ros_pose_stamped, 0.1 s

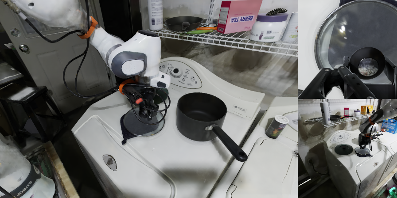R 477 -69 49, -6 9 -99, 14 99 8, 55. Camera 162 -469 500, 53 62 -58, 73 -68 -6
pose: {position: {x: 0.4769, y: -0.0690, z: 0.0493}, orientation: {x: -0.068, y: -0.996, z: -0.045, w: 0.031}}
gripper: {position: 0.0554}

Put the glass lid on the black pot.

pose: {position: {x: 0.4770, y: -0.0695, z: 0.0600}, orientation: {x: -0.068, y: -0.996, z: -0.044, w: 0.032}}
gripper: {position: 0.0152}
